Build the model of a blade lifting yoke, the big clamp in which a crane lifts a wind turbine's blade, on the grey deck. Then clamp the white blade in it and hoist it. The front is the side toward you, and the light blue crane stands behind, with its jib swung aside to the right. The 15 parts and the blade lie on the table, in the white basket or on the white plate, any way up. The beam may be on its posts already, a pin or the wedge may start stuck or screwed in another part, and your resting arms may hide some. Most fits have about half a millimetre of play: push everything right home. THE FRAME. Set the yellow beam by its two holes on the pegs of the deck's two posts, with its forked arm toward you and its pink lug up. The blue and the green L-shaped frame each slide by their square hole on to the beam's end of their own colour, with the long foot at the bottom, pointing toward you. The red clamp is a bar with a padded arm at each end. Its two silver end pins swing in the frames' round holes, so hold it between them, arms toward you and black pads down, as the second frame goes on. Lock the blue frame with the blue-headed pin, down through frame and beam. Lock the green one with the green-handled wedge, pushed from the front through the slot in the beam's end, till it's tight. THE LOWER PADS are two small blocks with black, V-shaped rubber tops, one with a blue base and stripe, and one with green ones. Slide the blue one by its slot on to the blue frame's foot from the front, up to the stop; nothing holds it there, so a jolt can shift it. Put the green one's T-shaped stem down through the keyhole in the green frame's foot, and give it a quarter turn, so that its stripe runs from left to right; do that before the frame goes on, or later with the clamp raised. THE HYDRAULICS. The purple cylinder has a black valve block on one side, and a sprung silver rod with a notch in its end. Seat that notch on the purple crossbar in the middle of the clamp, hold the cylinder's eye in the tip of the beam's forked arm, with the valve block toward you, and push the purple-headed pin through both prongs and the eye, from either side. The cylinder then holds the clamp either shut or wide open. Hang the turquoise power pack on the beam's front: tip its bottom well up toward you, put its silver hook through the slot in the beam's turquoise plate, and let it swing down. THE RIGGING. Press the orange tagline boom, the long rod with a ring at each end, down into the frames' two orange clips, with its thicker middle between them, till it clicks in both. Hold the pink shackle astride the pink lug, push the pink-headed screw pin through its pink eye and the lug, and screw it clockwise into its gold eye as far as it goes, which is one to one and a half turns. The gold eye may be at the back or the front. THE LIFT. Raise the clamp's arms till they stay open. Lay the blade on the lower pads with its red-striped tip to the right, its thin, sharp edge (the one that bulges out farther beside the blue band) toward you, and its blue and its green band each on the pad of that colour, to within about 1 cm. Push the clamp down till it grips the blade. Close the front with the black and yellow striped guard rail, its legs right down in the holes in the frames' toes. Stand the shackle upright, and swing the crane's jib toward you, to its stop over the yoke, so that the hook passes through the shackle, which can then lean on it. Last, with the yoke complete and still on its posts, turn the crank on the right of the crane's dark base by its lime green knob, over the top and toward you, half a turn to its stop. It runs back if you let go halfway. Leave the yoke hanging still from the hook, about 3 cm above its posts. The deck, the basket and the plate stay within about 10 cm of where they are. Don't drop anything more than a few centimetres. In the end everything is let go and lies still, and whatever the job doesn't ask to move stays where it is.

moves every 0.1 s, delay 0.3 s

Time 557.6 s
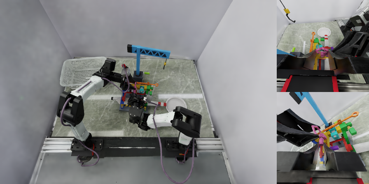C560 R501690357510500599579560492017 L505684366597521487487499401045

R502501499504500534500
R502502499504500534500
R501502499504500534500
R501502499505500534500
